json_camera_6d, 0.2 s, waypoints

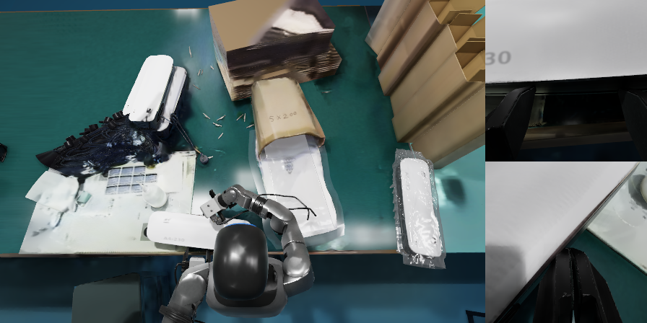R -144 201 950, -69 54 47, -55 -82 14, 0. L -166 327 914, -5 -68 73, 98 12 18, 65. Camera 1007, -1 -42 -91
{"right": {"position": [-0.144, 0.201, 0.950], "rotation": [-0.464, 0.168, -0.870, -0.553, -0.822, 0.137], "gripper": 0.000}, "left": {"position": [-0.166, 0.327, 0.914], "rotation": [0.210, -0.721, -0.660, 0.977, 0.123, 0.176], "gripper": 0.065}}

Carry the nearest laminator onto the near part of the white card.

{"right": {"position": [-0.156, 0.229, 0.939], "rotation": [-0.372, 0.172, -0.912, -0.634, -0.765, 0.115], "gripper": 0.002}, "left": {"position": [-0.153, 0.307, 0.904], "rotation": [0.178, -0.629, -0.757, 0.984, 0.104, 0.145], "gripper": 0.065}}
